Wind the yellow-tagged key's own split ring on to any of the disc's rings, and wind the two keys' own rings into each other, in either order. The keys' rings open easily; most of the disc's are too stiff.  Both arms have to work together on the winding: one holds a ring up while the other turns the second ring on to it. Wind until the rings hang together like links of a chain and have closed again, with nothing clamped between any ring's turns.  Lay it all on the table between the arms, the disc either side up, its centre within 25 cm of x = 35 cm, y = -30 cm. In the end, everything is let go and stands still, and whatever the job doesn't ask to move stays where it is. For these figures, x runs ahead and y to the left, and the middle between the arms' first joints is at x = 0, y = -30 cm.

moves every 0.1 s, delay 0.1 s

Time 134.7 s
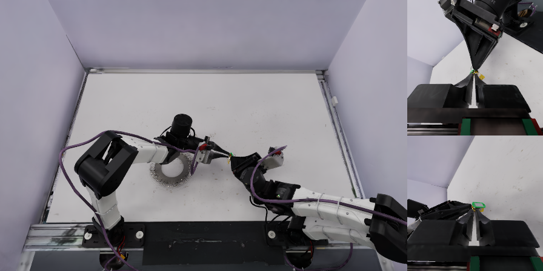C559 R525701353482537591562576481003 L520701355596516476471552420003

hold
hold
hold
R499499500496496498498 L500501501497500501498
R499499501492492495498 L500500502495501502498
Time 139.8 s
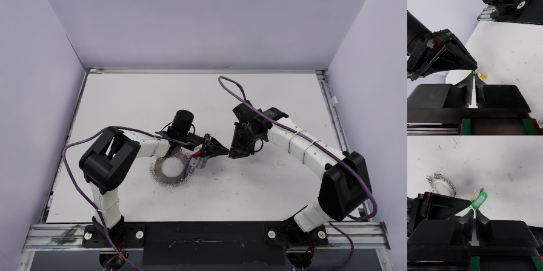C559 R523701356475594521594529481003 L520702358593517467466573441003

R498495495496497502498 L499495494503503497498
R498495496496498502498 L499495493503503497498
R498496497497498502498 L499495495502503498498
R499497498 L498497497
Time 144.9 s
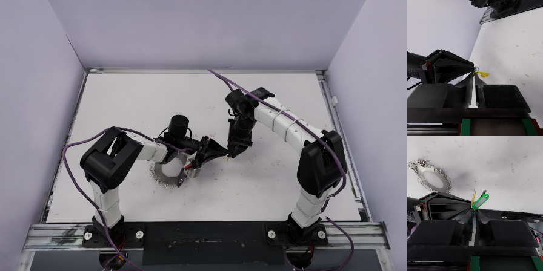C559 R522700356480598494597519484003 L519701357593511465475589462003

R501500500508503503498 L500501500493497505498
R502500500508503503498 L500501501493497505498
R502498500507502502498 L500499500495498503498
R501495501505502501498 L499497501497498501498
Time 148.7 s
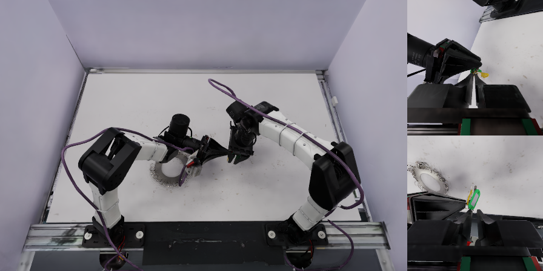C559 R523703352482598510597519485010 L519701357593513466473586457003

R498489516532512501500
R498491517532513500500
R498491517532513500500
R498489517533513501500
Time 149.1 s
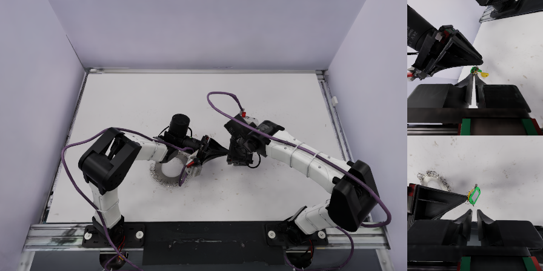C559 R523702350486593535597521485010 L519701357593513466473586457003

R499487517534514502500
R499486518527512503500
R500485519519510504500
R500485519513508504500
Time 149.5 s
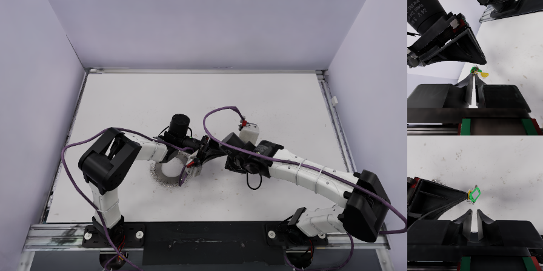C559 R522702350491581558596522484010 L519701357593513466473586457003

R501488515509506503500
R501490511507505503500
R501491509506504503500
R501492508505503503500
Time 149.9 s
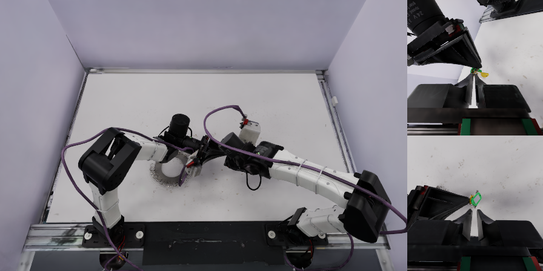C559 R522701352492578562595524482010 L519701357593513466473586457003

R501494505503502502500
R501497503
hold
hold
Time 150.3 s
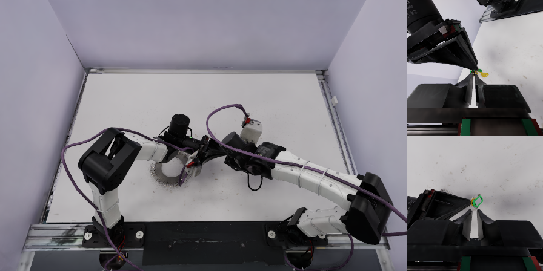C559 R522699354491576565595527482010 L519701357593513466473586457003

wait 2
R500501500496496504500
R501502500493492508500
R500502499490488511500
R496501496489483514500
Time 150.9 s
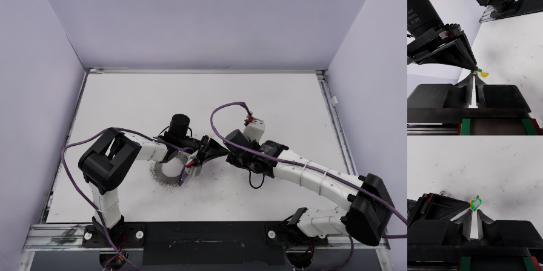C559 R525700356488577562593531480010 L519701357593513466473586457003

R491500493488480515500
R489502491488478516500
R488501490488477516500
R488500489488477517500
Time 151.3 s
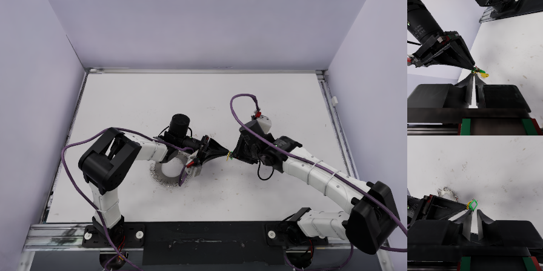C559 R527700357472580552590541485010 L519701357593513466473586457003

R486499489489479513500
R485501489491482510500
R484502490491484506500
R486501492492487505500
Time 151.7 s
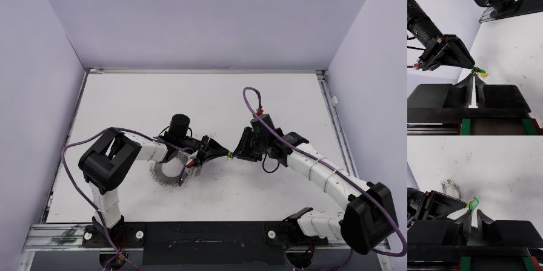C559 R526701356459581542587548492010 L519701357593513466472586457003

R488498495494490504500
R491495495496492504500
R492494495497493503500
R492494495498493503500
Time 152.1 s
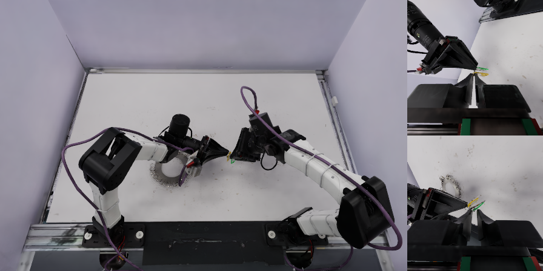C559 R525702356457582538587549493010 L519701357593513466472586457003

R493494496498494502500
R494495497498495502500
R496497498499497502500
R497499498
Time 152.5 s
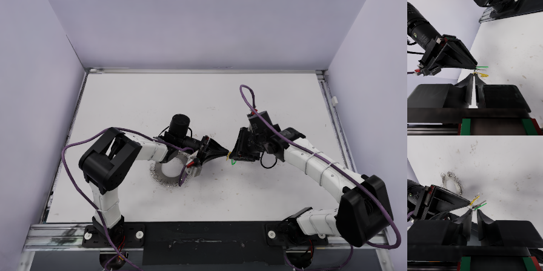C559 R524701355455582535587549496010 L519701357593513466472586457003

R497499499
R498499500
hold
hold
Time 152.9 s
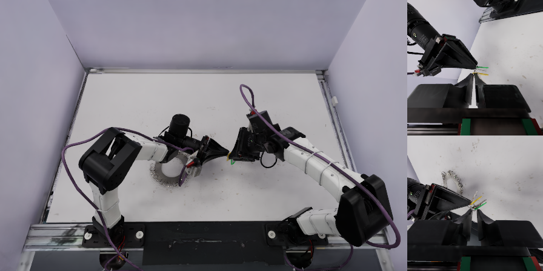C559 R523701355454582534586550497010 L519701357593513466472586457003

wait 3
R500498500
R502496499
R503494498
R504492498
R504491496
R506491496
R506493496
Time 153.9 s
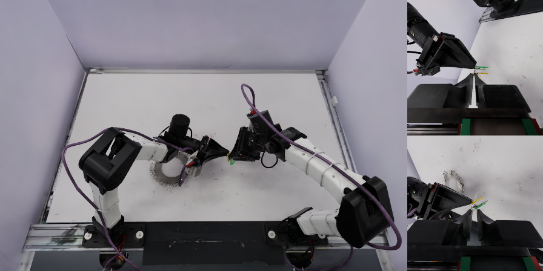C559 R523700355452581534586552497010 L519701357593513466472586457003

R506495497
R505496498
R505497498
R504496499
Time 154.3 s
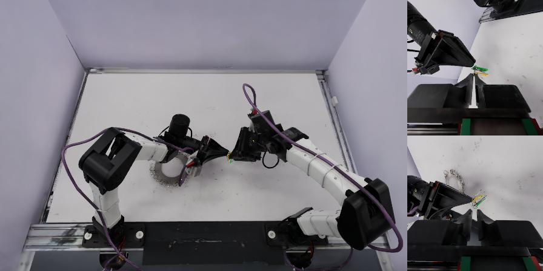C559 R524699354452581533585552497010 L519701357593513466472586457003

R503497500
R502499500
hold
hold
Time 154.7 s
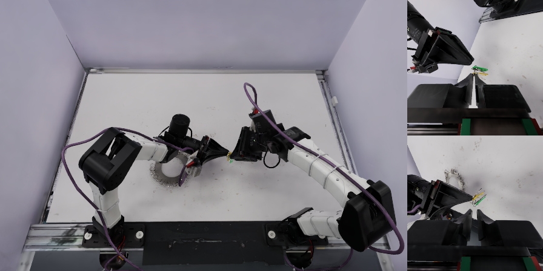C559 R524698353452581533585552497010 L519701357593513466472586457003

hold
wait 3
R501501501498504505505 L500499500496498500498
R502500501495508511505 L500499500493496499498
R502501501493512516500 L500498500490494499498
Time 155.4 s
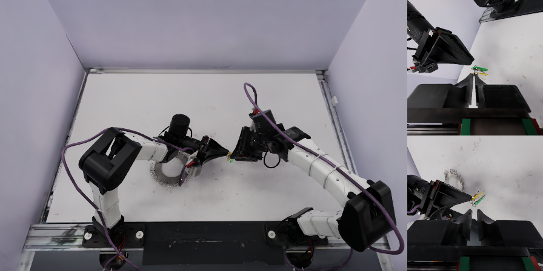C559 R525698354452581534585552496013 L519701357593512466473585456003

R500502498491514520500 L500500501488493499498
R497502496490514523500 L500502502487492499498
R494500497490513525500 L501502503486492499498
R494498498491513525500 L501505502485492499498
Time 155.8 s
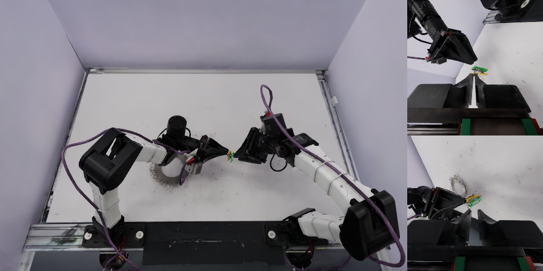C559 R528699354447576537575563480014 L519699357595508469476582447003

R492497499491513525500 L501504502485491499498
R492496498491513526500 L501503501486491499498
R493496499491513526500 L501502501486491499498
R494496499491514526500 L501502501486491499498
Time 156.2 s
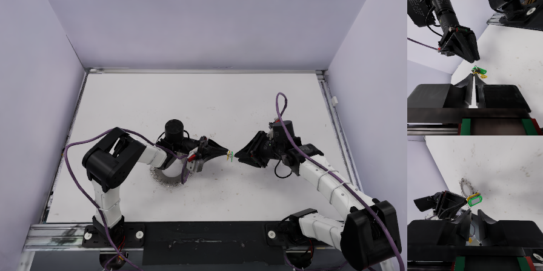C559 R529699354437566542555575464014 L519699357597503475481574435003

R494495499492513526500 L501504502485491499498
R494495499492513526500 L501505501485491499498
R494494499492513526500 L501505502485491498498
R494494500492513526500 L501504501485491498498
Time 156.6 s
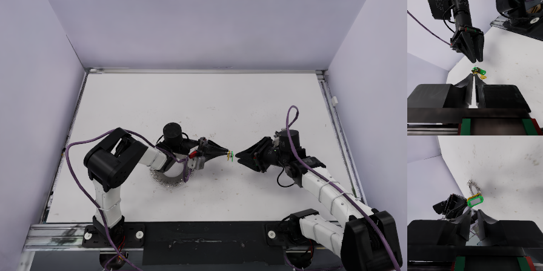C559 R529700354433557547536581453014 L519699357598501480484567427003

R495493500492513526500 L501503502485491498498
R496493501494510520500 L500503502489492499498
R496492501496506515500 L500503502492494499498
R496492501499502510500 L500504502495495499498
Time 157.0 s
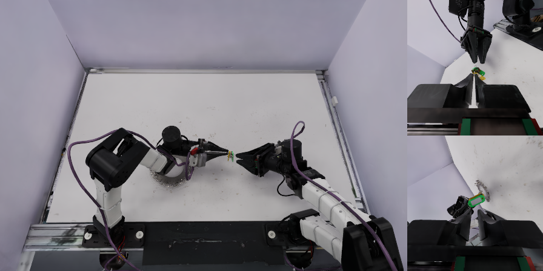C559 R529700354430547553514582445014 L519699356599498485489558419003

R496496499499500507500 L500503501497496499498
R497501496498499505500 L500504501498496499498
R498502495498498504500 L500505501498497500498
R498503495498498503500 L500505501498498500498
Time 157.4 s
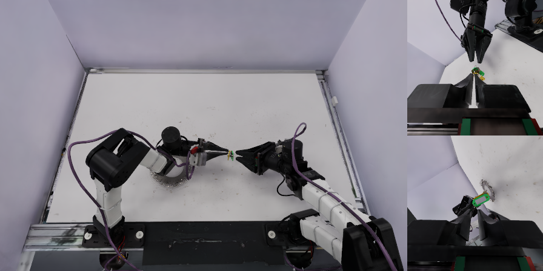C559 R528698355429543555508583445014 L519699357599497487491557418003

R498502497 L500503501
hold
hold
R500502500
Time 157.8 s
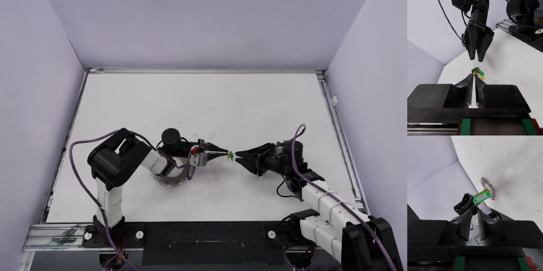C559 R528698354427542554507583445014 L519700357599497489492555417003

R500502500
R501502500
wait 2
R499502501
R498502502
R497502503
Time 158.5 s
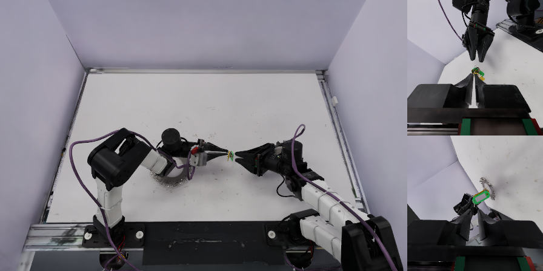C559 R528698354427542553507582444014 L519700357599497489492555417003

R496500505
R496499505
R495498505
R495497505
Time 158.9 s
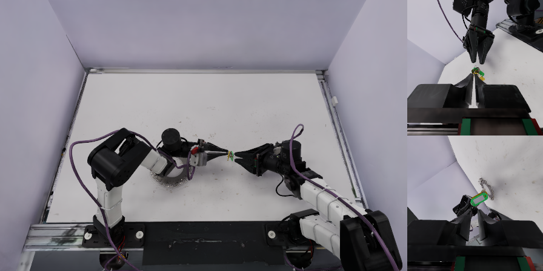C559 R527700354427543552507581442014 L519700357599497489492555417003

R495497504
R495497505
R495497505
R496497505
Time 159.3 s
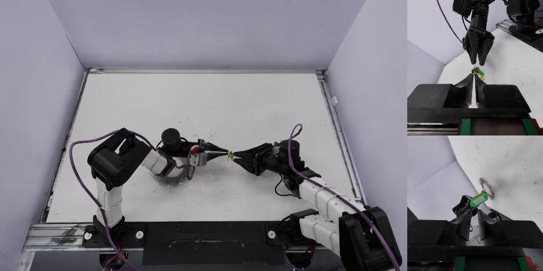C559 R526700355426543552507582443014 L519700357599497489492555417003

R497496504
R498495504
R498496503
R498496503
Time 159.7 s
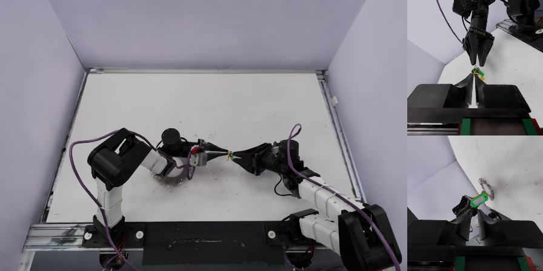C559 R526701355426543552507582443014 L519700357599497489492555417003

R498496503
R499496503
R500496503
R500496502
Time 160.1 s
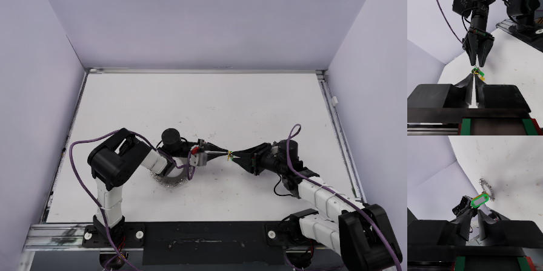C559 R526700355427543553507582443014 L519700357599497489492555417003

R500496502
R500496501
R500496501
R500497501
R500497501
hold
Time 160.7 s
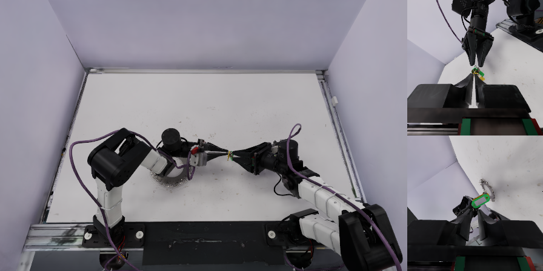C559 R526700356427543553507582444014 L519700357599497489492555417003

hold
hold
hold
hold
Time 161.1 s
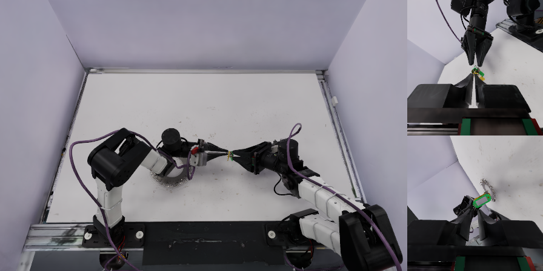C559 R526699356427542554507583444014 L519700357599497489492555417003

R499502500
R499502501
R499502501500500499494
R499502500500500499494
R499502500
R499503500
R499503500
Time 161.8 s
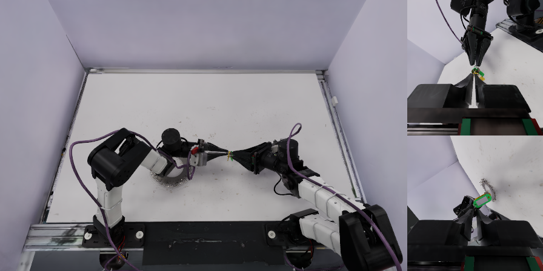C559 R526699356427542554507583444007 L519700357599497489492555417003

R499503500
R499502500499500500493
R499502500499500500493
hold
hold
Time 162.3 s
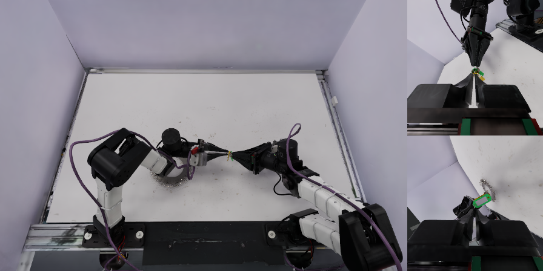C559 R525700356427543554507583444002 L519700357599497489492555417003

hold
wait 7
R500500500500493494499
R500499500500487488499
R500499501500481483499
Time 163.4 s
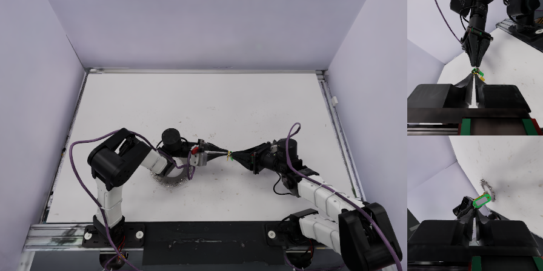C559 R525700357427546551512582444002 L519701358599497490493555417003

R501500497500477481499 L501499498
R501501494500475481499 L501499496
R501501492501474481499 L502499494
R502501492501474481499 L502499494
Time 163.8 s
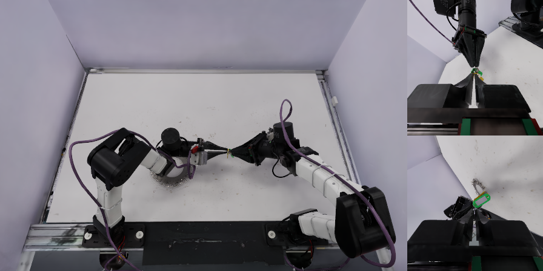C559 R524699359429559538535577446002 L519700359600497492495555417003

R502502491500474481499 L502499494
R502502490500480487499 L502500494
R502502489500487492499 L502500495
R502502489501492496499 L502499495
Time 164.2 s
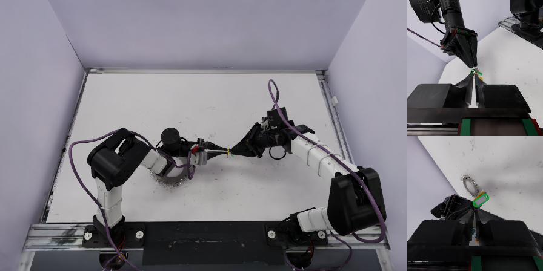C559 R524699359433571523558569456002 L519700358599497490493555417003

R502502492500495498499 L501499498
R501500495501497499499 L500498501
R501499496 L500497503
R500499497 L500497503
